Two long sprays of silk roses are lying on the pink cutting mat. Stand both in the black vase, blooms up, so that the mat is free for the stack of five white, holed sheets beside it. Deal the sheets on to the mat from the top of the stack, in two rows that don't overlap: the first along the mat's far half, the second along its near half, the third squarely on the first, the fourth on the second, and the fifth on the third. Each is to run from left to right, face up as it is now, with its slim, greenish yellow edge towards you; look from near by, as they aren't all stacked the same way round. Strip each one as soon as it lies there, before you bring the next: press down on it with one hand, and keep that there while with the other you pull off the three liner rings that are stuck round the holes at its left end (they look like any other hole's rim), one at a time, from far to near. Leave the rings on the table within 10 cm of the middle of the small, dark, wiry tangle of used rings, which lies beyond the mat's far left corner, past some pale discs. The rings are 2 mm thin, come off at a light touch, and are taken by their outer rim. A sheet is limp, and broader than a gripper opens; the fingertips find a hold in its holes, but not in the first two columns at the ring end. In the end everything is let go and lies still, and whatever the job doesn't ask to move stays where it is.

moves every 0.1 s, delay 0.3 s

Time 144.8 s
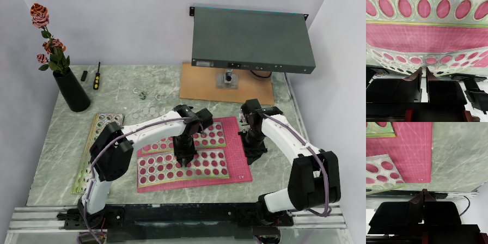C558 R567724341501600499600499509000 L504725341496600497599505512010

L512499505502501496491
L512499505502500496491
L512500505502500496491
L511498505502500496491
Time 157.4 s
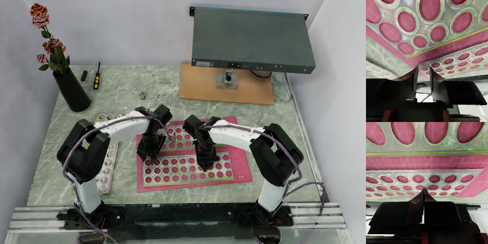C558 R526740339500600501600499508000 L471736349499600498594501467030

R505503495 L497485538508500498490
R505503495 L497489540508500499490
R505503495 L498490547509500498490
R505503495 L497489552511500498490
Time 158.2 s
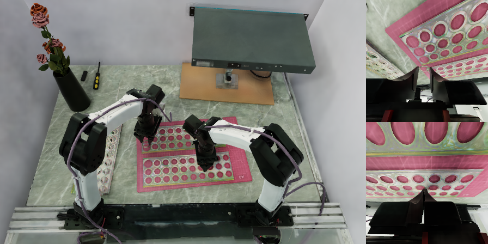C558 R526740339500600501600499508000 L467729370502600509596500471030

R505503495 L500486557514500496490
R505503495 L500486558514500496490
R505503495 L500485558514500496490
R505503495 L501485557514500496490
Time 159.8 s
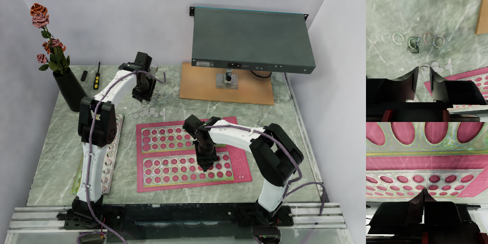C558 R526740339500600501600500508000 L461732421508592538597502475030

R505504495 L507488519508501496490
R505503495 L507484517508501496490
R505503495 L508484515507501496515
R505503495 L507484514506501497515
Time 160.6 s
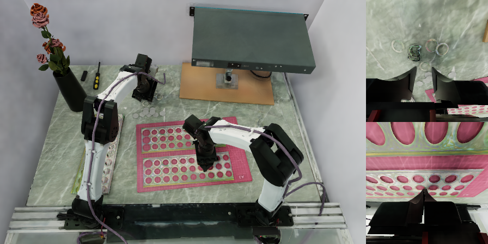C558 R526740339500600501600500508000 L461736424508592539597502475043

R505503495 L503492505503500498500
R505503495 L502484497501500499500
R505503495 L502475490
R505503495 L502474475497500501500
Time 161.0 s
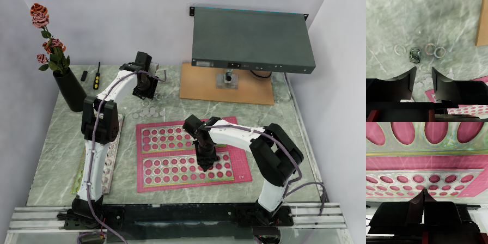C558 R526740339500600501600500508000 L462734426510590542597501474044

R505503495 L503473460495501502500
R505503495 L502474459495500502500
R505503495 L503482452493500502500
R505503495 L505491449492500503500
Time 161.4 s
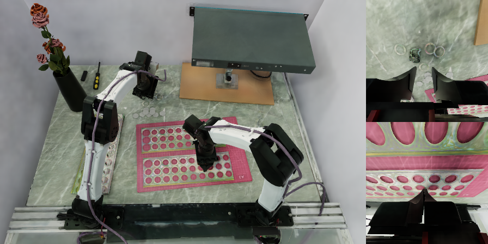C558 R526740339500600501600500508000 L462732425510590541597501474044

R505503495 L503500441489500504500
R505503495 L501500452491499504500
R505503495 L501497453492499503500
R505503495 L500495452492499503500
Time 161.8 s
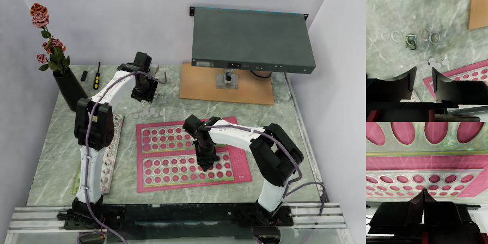C558 R526740339500600501600500508000 L463727414511592537596500472044

R505503495 L499497443490499504500
R505503495 L500496454492499504500
R505503495 L500496452492499504500
R505503495 L499499449491498504500
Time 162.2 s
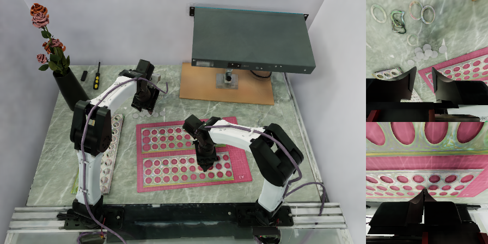C558 R526740339500600501600500508000 L464728402509595530595500470044

R505503495 L497501440489498505500
R505503495 L497499451491498505500
R505503495 L498498452492499505500
R505503495 L497499449491499505500
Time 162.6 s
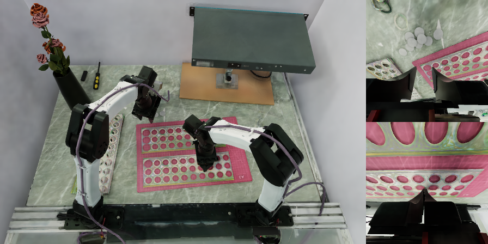C558 R526740339500600501600500508000 L465728391509597523595499469044

R505503495 L495501440489499506500
R505503495 L495500450491498506500
R505503495 L495499450491498506500
R505503495 L494501448490498506500
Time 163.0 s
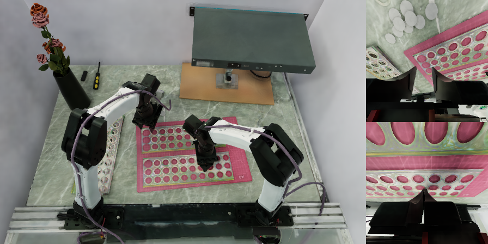C558 R526740339500600501600500508000 L467728380507598517595499468044

R505503495 L493502439488498507500
R505503495 L492501448490499506500
R505503495 L493501448491498506500
R505503495 L492502447491498506500
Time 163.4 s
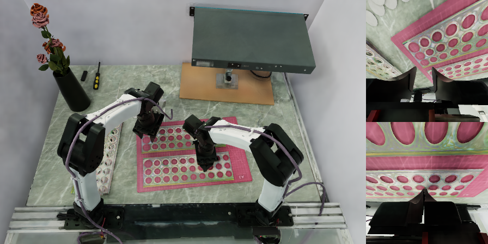C558 R526740339500600501600500508000 L468729369505599511594499467044

R505503495 L492503445491498506500
R505503495 L494504444491499505500
R505503495 L493505445493498505500
R505503495 L493508447494497504500
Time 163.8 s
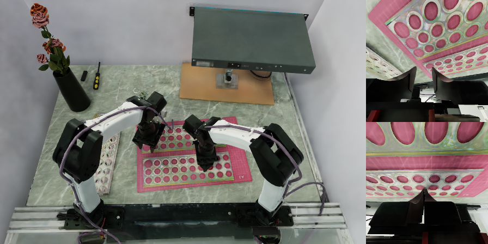C558 R526740339500600501600500508000 L469729357503600505594499466044

R505503495 L494509450495497504500
R505503495 L495507465497496503500
R505503495 L495508474498496503500
R505503495 L494511479498496503500
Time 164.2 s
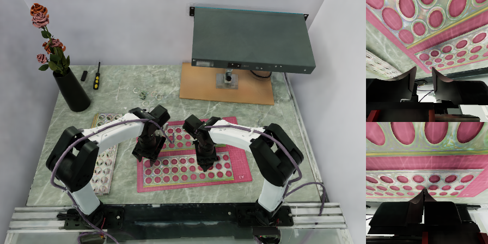C558 R526740339500600501600500508000 L469731344501600501593500465044

R505503495 L492514481498497503500
R505503495 L491515483497498503500
R505503495 L492513488498498503500
R505503495 L493513491498498503500
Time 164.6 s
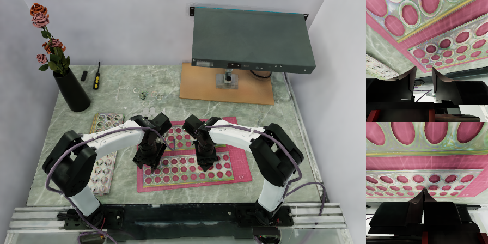C558 R526740339500600501600500508000 L470733338501600500594500466044

R505503495 L494513493497499503500
R505503495 L493514493496499504500
R505503495 L491513491496499505500
R505503495 L491513491495499505500
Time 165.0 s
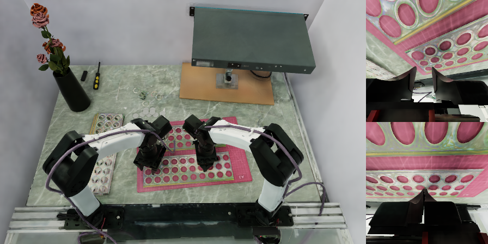C558 R526740339500600501600500508000 L471735339503600503594498466044

R505503495 L492511492496499505500
R505503495 L492511492496499505500
R505503495 L492510492496499505500
R505503495 L492508492496499504500
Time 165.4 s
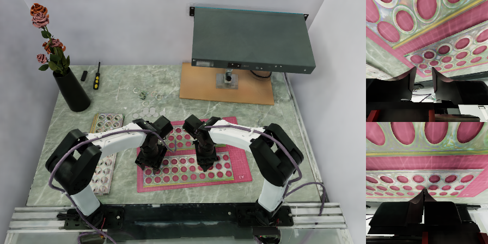C558 R526740339500600501600500508000 L472737340503600502594498466044

R505503495 L491506492497499504500
R505503495 L491505491497499504500
R505503495 L491505491497499504500
R505504495 L491505491497499504500
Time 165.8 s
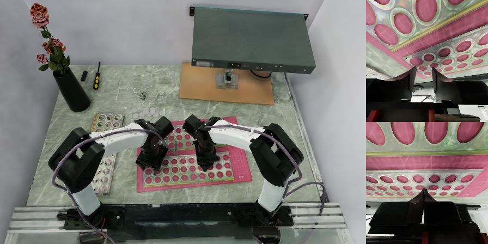C558 R526740339500600501600500508000 L472739340502600502594499466044

R505503495 L491505491497499504500
R505503495 L491505491497499504500
R505503495 L491505492497499504500
R505503495 L492505491497499504500
R505503495 L492505492497499504500
R505503495 L493505492497499503500
R505503495 L493505493497500503476
R505503495 L493505492497500503476
R505503495 L494505493497500503482
R505503495 L496505492497500502490
R505503495 L496505492497499502490
R505503495 L496505493497499502490
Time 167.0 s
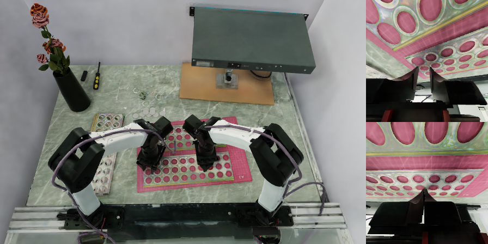C558 R526740339500600501600500508000 L471739340500600502594500467030

R505503495 L496497493497499502490
R505503495 L497489494497499502490
R505503495 L498481495497500502490
R505503495 L499474496497499502490
R505503495 L498469503
R505503495 L497468509500499501490
R505503495 L492472522503498500490
R505503495 L488477535506498498490
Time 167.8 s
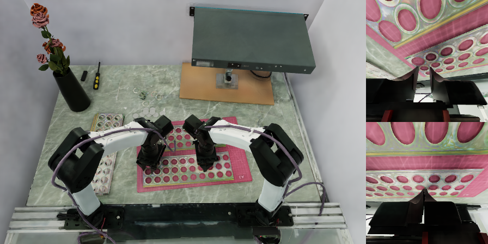C558 R526740339500600501600500508000 L471736340499600500594501467030

R505504495 L488481538507498498490
R505503495 L488484544509500498490
R505503495 L489487546509501499490
R505503495 L488490551510501499490
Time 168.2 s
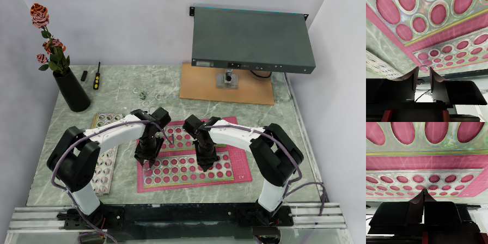C558 R526740339500600501600500508000 L469731345500600500596501471030

R505503495 L491491540508501499490
R505503495 L491490542509501499490
R505503495 L492489545510501498490
R505503495 L490489555512500498490
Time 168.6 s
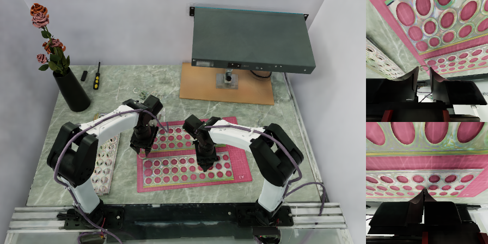C558 R526740339500600501600500508000 L464729356500600505597501475030

R505503495 L492490546511500498490
R505503495 L492490546511501499490
R505503495 L492489547512501499490
R505503495 L490487556513500498490
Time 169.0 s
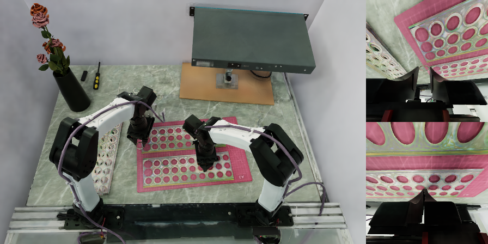C558 R526740339500600501600500508000 L460729368502599511598501478030

R505503495 L491488547512500499490
R505503495 L490488548512500499490
R505503495 L491488549512501499490
R505503495 L489487557513500498490
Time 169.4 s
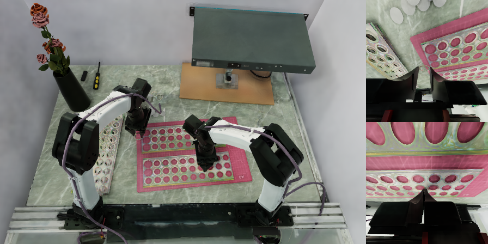C558 R526740339500600501600500508000 L457729377502599515598501480030

R505504495 L490488548511500498490
R505503495 L490487547511500498490
R505503495 L491486548512500498490
R505503495 L490485556513500498490
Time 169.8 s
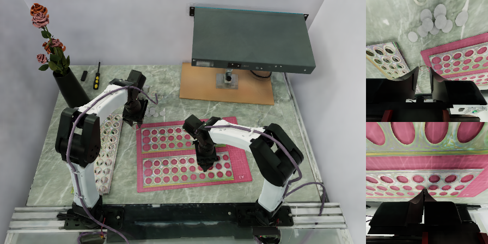C558 R526740339500600501600500508000 L454728388503598522598501482030

R505503495 L491486547512500499490
R505503495 L491486547512499499490
R505503495 L491486548512500498490
R505503495 L489485556513499498490
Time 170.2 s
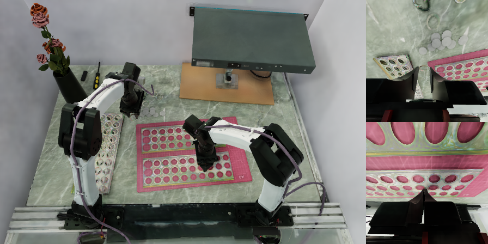C558 R526740339500600501600500508000 L450728399503596527599501485030

R505503495 L490486547512499498490
R505503495 L489487546511499498490
R505503495 L491488547511500498490
R505503495 L493487546511501498490
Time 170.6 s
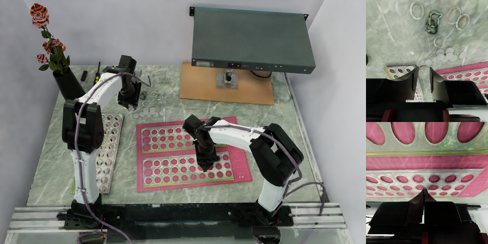C558 R526740339500600501600500508000 L447728410503594533599501488030

R505503495 L493494539509501499490
R505503495 L493500531507501499490
R505503495 L496503530507502499490
R505503495 L497505529507502499490
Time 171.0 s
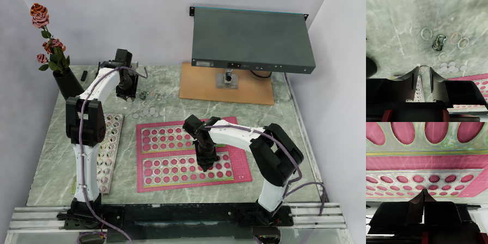C558 R526740339500600501600500508000 L443729422502592539600501491030

R505503495 L497501526507502499490
R505503495 L498496525508502499490
R505503495 L499489523509503498490
R505503495 L500485521509503498490
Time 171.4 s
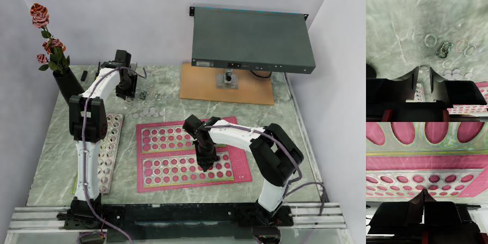C558 R526740339500600501600500508000 L441734425502593538600501492030

R505503495 L501484519509502499515
R505503495 L501484518508502499515
R505503495 L501484517508502499513
R505503495 L501484517507502499500
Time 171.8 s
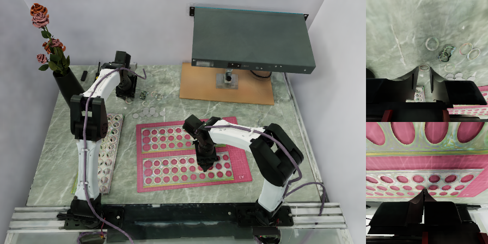C558 R526740339500600501600500508000 L441737426502592538600501491031

R505503495 L501486515507502499500
R505503495 L501490511505501499500
R505503495 L500497504
R505503495 L501489494
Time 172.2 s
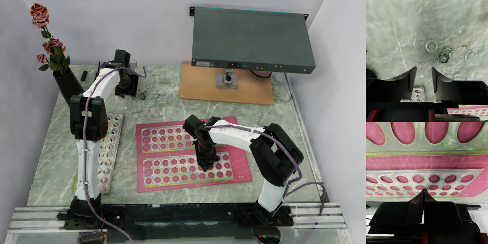C558 R526740339500600501600500508000 L441734429503591542600501490044

R505503495 L502479488498501500500
R505503495 L505478473496502501500
R505504495 L509476459494502501500
R505503495 L511475457495503501500
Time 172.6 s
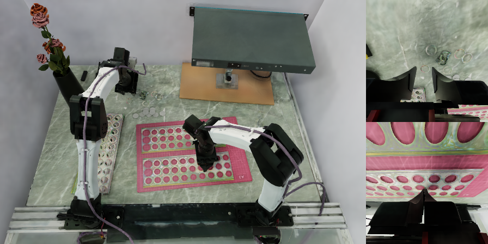C558 R526740339500600501600500508000 L441733431504590544599501490044

R505503495 L512478452495503502500
R505503495 L516484451494504502500
R505503495 L517493445492504502500
R505503495 L513494457494503502500
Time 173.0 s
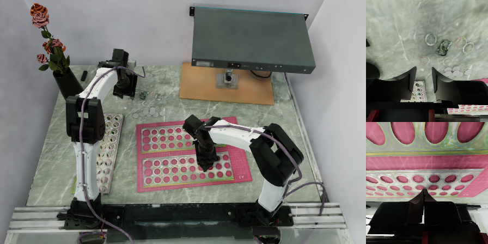C558 R526740339500600501600500508000 L441730423504592540599501489044

R505503495 L511494456494502502500
R505503495 L511493454494502503500
R505504495 L512494446493502503500
R505503495 L511493456494501503500
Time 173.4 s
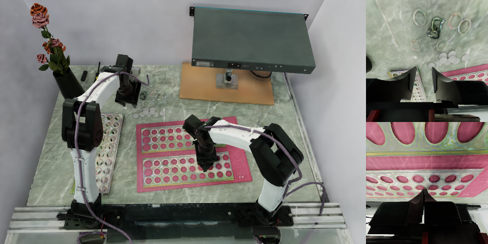C558 R526740339500600501600500508000 L445729411505594534599501484044

R505503495 L511493455494501502500
R505503495 L509495453493500503500
R505503495 L509498443491500503500
R505503495 L508496452493500503500
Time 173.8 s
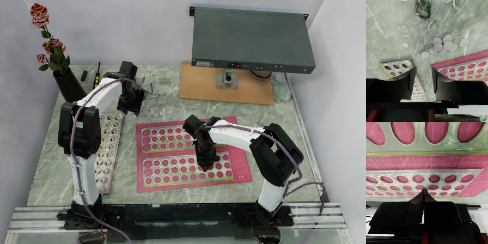C558 R526740339500600501600500508000 L450728399506596529598501479044

R505503495 L508495452493500503500
R505503495 L507496450492500504500
R505503495 L507499442490501504500
R505503495 L505499449491500504500
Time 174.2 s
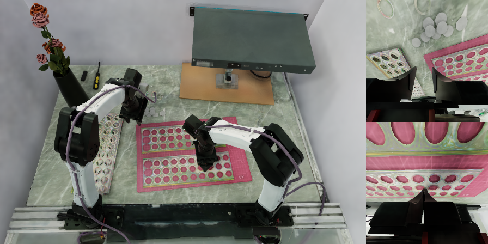C558 R526740339500600501600500508000 L453728388506597523597500476044

R505503495 L505499449492500504500
R505503495 L504499448492500505500
R505503495 L506500440490500505500
R505503495 L504499449491500505500
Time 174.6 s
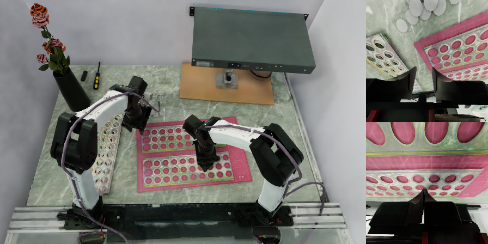C558 R526740339500600501600500508000 L457728378505598518596500473044

R505503495 L502499449491500505500
R505503495 L501500447491499505500
R505503495 L503501439490500505500
R505503495 L502499448491500505500
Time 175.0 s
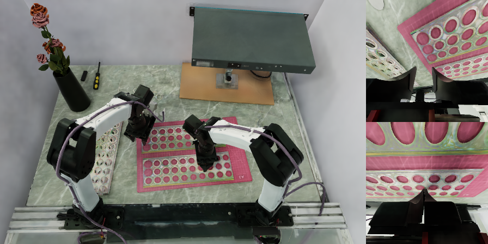C558 R526740339500600501600500508000 L461729366505599512595499469044

R505503495 L502499449491499505500
R505503495 L500501448491499505500
R505503495 L500503445491499505500
R505503495 L501504444492499505500
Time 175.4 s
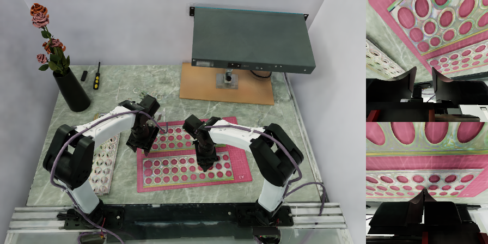C558 R526740339500600501600500508000 L464729355503600507594499466044

R505503495 L502504446494497504500
R505503495 L501506448495496504500
R505503495 L501507449496496503500
R505503495 L499505464497496503500
